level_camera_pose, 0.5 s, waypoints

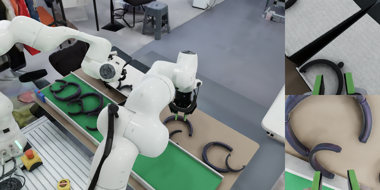R 188 929 852, -2 98 -20, 99 0 -13, 30. L -154 894 1147, 0 65 76, 96 -20 17, 25. Camera 1051, 0 67 74, 100 0 0
R547732463498598480599500487030 L462723537500565576596480517025

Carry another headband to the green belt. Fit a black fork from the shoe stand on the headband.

R563734472504597478599499514031 L463726537498560580594474522026
